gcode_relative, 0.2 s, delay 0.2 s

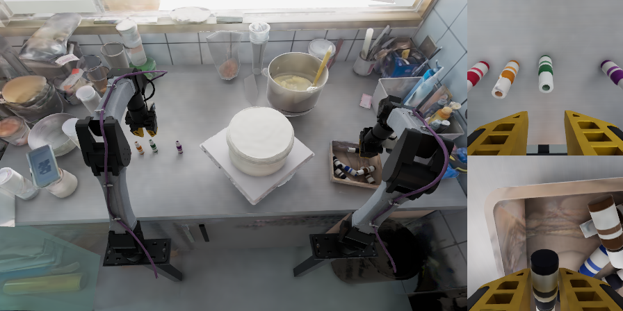R 323 -470 74, 10 -4 -99, -98 19 -11, 19. L 394 332 120, -12 0 -99, 1 -100 0, 27. Camera -176 32 882, 52 -2 -85, -3 -100 0

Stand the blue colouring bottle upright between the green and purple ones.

T1 G91 G1 X-2.8 Y0.8 Z-7.5 A0.3 B0.6 C-0.2 S3.4
T2 G91 G1 X0.0 Y0.0 Z0.0 A0.0 B0.0 C0.0 S26.1
